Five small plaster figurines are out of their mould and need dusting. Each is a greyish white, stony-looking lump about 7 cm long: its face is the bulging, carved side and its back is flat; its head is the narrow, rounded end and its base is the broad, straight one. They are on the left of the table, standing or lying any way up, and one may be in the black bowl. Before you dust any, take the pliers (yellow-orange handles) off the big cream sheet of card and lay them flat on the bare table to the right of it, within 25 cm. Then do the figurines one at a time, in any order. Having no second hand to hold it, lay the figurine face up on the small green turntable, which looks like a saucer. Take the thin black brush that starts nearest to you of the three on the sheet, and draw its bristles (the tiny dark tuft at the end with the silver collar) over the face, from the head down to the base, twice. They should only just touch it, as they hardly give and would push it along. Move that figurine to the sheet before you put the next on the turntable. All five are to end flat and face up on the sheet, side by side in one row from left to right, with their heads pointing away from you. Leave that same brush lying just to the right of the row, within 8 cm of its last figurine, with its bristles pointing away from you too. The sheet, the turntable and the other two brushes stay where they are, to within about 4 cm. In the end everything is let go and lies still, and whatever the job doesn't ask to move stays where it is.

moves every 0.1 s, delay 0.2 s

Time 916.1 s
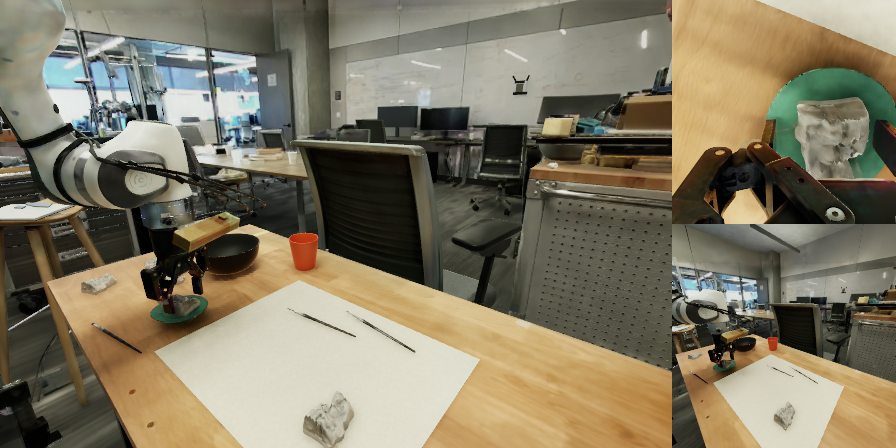C518 R423589400500600503463502407069e394438325

R476457474498505502500
R465475463497507502500
R459489457497510502500
R456497455497511502460
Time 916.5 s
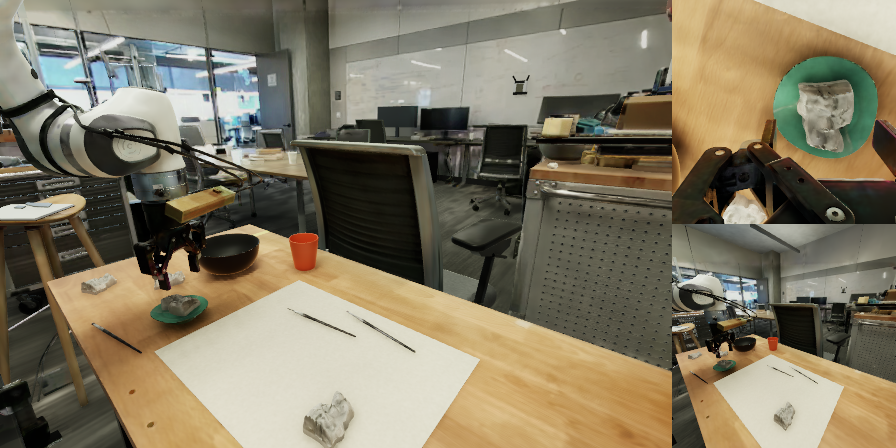C518 R420577398501600503461503408069e389432318

R456501457498511501460
R460506461499511501460
R463511464500511500469
R474520473501509500478
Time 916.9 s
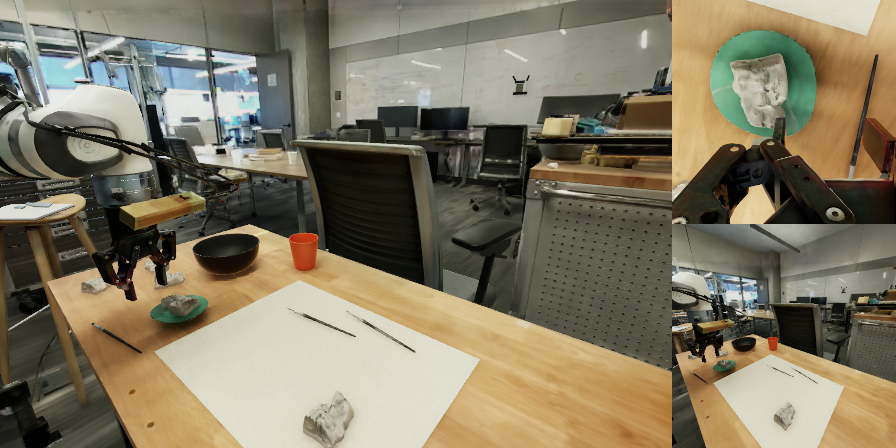C518 R410578388500600500455500411051e385429313

R483524482501506500488
R491525489500504500500
R496525495500503500500
R498523499
